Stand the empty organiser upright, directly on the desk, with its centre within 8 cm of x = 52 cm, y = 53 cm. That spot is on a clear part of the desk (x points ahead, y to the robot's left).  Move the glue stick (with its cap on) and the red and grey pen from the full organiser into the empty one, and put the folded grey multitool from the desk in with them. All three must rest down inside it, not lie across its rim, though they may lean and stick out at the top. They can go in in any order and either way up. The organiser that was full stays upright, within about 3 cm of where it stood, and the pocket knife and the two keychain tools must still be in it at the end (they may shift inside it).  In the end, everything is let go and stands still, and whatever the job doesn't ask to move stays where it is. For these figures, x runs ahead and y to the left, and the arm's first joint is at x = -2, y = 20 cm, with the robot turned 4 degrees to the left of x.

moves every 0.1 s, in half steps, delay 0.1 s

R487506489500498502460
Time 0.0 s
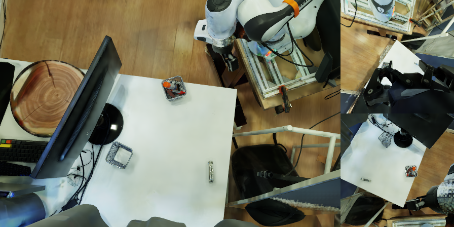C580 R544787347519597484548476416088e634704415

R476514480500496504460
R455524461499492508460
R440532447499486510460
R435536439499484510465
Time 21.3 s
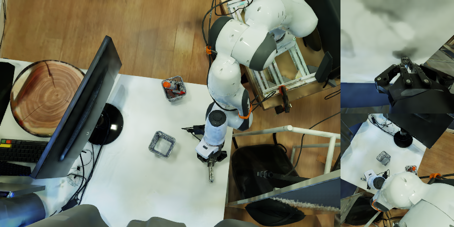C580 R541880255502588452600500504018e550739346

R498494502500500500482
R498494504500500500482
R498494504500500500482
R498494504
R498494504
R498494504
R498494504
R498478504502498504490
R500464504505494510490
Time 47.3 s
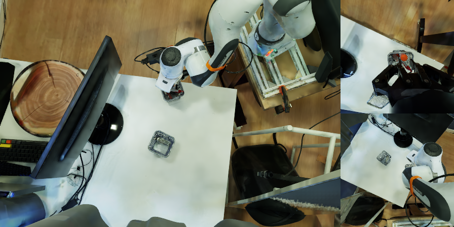C580 R497854345503600502595497531035e568704378

R486530505496498506500
R484526505496498506500
R486524505496498506500
R486520505498498504500
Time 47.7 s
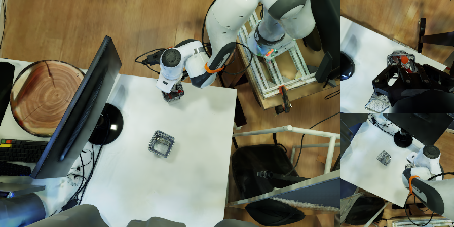C580 R497857346502600501595497531035e565706377

R490520505
R490520505498498504500
R490516505496498506500
R490512505496498506500
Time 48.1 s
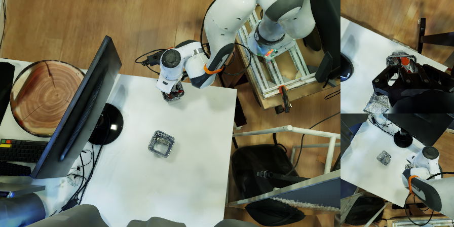C580 R497859346503600502595497531035e564707376

R490508505496498504500
R492506505
R490504503498498504500
R494504502
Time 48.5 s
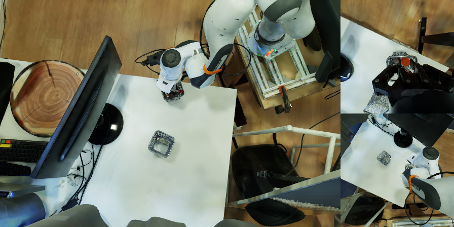C580 R496860346502600501595498531035e563707376

R498504502498498504465
R500502502500498502465
R502500504500498500467
R504500504500498500473
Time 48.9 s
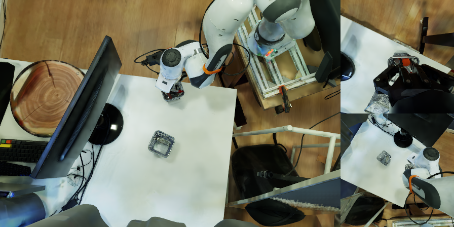C580 R495861346501600500595499532027e563707376

R504500504500500500473
R504500504500500500473
R504500504
R504500504
R504500504
R504500502
R504500502
R504500502
R504500504
R504500504
R504500502
R504500502
R504500502
R504500502
R504482502
R504464502
R502420502
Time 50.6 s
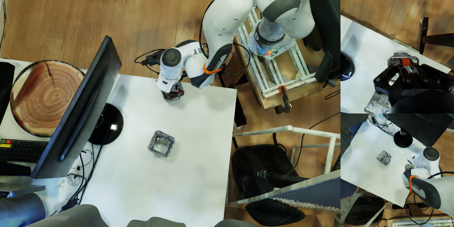C580 R495860346500600500595500532027e564706377

R504378502
R506338502
R508316501
R510356503
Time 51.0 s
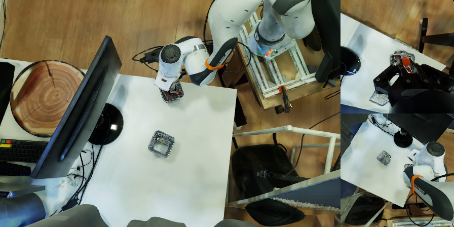C580 R494845345500600499594500533027e572702381

R505392482504512500490
R501428458506520498490
R495446434508526495490
R495464442508522495490
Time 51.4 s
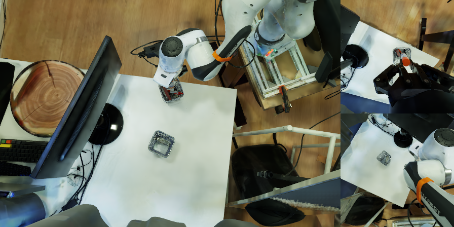C580 R494831341499600498596502528027e581698385

R489476433508524495490
R482490427510528495490
R477498414510532495490
R478500424510526495490
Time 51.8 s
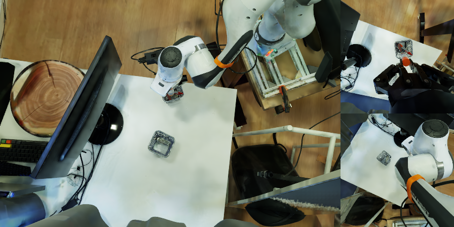C580 R493828330499600499599501517027e579699382

R475500420510528495490
R473500418510530497490
R473498410510532497490
R476496424510528497490
